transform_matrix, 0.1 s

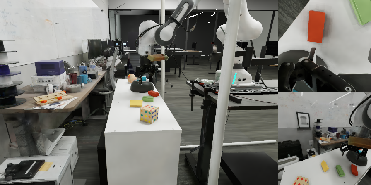R 582 122 85, 0 1 -100, 71 70 0, 89. Camera 641 1076 321, -2 -95 -30, -100 2 1
matrix: -0.700 0.714 -0.004 0.582 0.714 0.700 0.010 0.122 0.010 0.005 -1.000 0.085; gripper: 0.089

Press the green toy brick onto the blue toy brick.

matrix: -0.857 0.515 0.004 0.576 0.515 0.857 -0.005 0.157 -0.006 -0.002 -1.000 0.074
